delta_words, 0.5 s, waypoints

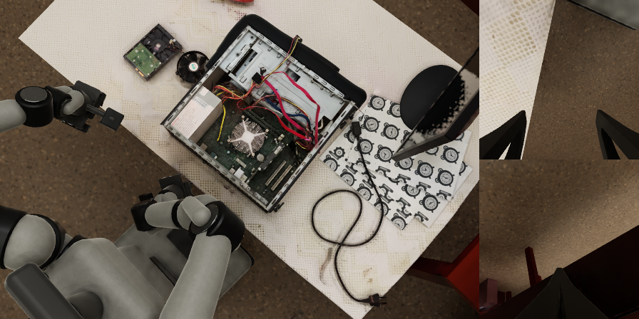R -149 1186 106, 29 89 36, -29 -28 91, 0. L -374 1012 273, 0 100 -1, -42 -1 -91, 59. Camera 1128, 0 99 15, 100 0 0

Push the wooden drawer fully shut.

R left 1 down 1 away 1 tipnear 1 tipleft 1 L right 0 tipaway 0 open 1
